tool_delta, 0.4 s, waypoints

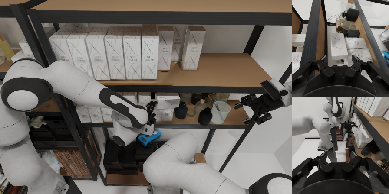R 425 549 503, -77 64 0, 1 1 100, 85. L 57 703 690, 55 19 82, -11 98 -16, 85. Camera 869, 0 66 75, 100 0 0

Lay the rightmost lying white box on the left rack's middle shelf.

R500500500 L489495539500506501500
